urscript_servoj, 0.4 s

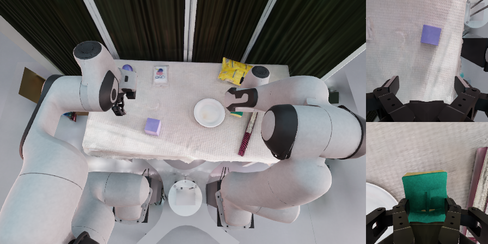R joints -19 11 14 -146 -6 155 -26, 453 -275 62, -2 0 -100, -30 -95 0, 48. L joints 1 -42 1 -153 0 112 45, 332 257 317, 2 -2 -100, -100 -3 -2, 85. Camera -1 10 1060, 33 1 -94, 5 -100 1
servoj([-0.3243, 0.1979, 0.2479, -2.5399, -0.1084, 2.7124, -0.4598]) # right
rq_move(110) # right
servoj([0.0093, -0.7262, 0.0195, -2.6716, -0.0015, 1.9632, 0.7793]) # left
rq_move(0) # left

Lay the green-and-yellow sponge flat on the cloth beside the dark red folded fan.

servoj([-0.3107, 0.2992, 0.2072, -2.4905, -0.1750, 2.7799, -0.4470]) # right
rq_move(230) # right
